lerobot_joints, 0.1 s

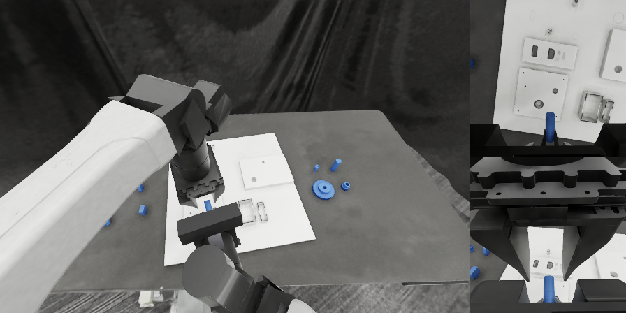R joints 55 94 43 31 38 13, 325 42 103, 93 25 -27, 26 -97 0, 11. L joints -30 119 120 -83 -8 -45, 340 48 154, 20 5 -98, 27 -96 1, 35. Camera 157 -11 544, 61 -2 -79, -6 -100 -2
{"right_j1.pos": 54.8, "right_j2.pos": 94.2, "right_j3.pos": 43.4, "right_j4.pos": 30.6, "right_j5.pos": 38.1, "right_j6.pos": 12.8, "right_grip.pos": 15, "left_j1.pos": -29.8, "left_j2.pos": 118.5, "left_j3.pos": 119.7, "left_j4.pos": -82.6, "left_j5.pos": -8.0, "left_j6.pos": -44.6, "left_grip.pos": 48}

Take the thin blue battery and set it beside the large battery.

{"right_j1.pos": 54.8, "right_j2.pos": 94.2, "right_j3.pos": 43.4, "right_j4.pos": 30.6, "right_j5.pos": 38.1, "right_j6.pos": 12.8, "right_grip.pos": 0, "left_j1.pos": -29.7, "left_j2.pos": 117.9, "left_j3.pos": 114.8, "left_j4.pos": -77.4, "left_j5.pos": -8.3, "left_j6.pos": -44.0, "left_grip.pos": 48}
